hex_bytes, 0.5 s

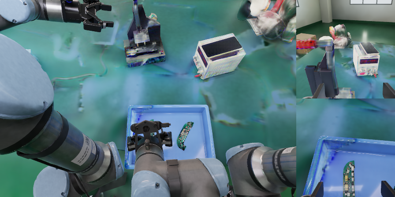R -39 623 138, -5 82 57, 100 0 9, 87. L -168 450 546, 92 34 16, 17 0 -98, 87. Camera 764, -7 91 40, 100 7 0

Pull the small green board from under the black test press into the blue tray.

7FD7FC804800800800000800800800800800800000
